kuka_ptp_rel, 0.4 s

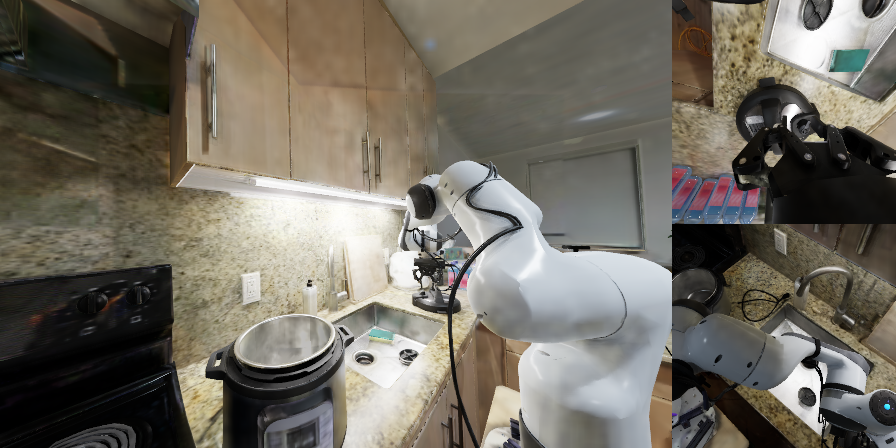R joints -39 41 -21 -87 21 136 3, 417 -639 271, 10 -18 -98, 95 32 4, 43. Camera 33 418 582, 70 -72 2, -72 -70 -3

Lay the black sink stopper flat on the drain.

PTP_REL {A1 10.92, A2 -7.01, A3 -3.25, A4 -14.49, A5 -0.93, A6 3.11, A7 19.79}
GRIP(23.9)
